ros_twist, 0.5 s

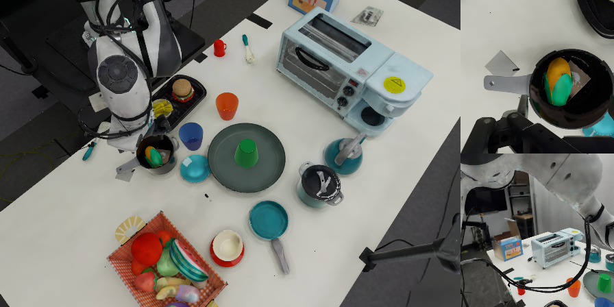R 482 -246 139, -17 2 -99, 30 95 -3, 85. Camera 926 -401 880, -29 35 -89, 76 66 1

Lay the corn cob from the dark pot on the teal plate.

twist: {linear: {x: 0.000, y: -0.001, z: -0.001}, angular: {x: 0.00, y: 0.00, z: 0.00}}
gripper: {position: 0.086}
